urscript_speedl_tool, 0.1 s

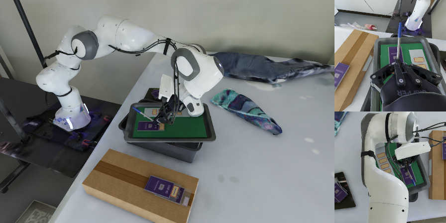R -44 557 612, -65 76 4, 6 -1 100, 7. Camera 714, 0 64 77, 100 0 0

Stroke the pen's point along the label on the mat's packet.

speedl(in_tool([-0.001, 0.015, 0.001, 0.00, 0.00, 0.00]), a=5)
rq_move(255)
